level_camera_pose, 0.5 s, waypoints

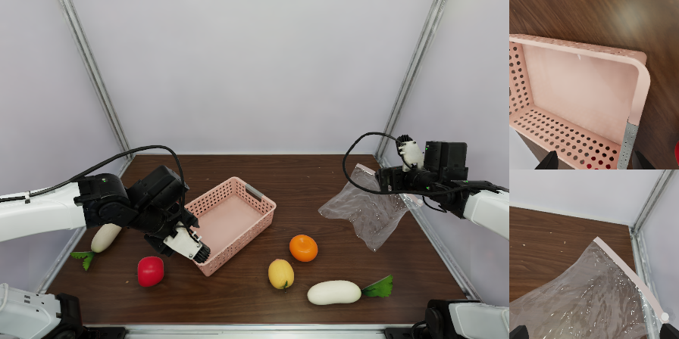R 402 444 534, 2 49 87, 99 -15 6, 95. L -166 504 366, 30 88 37, -58 48 -66, 56. Camera 651, 0 63 78, 100 0 0
R600611384502549587599485506095 L458626342530588537442548434056

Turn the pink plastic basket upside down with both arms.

L455627341531589533438545436057
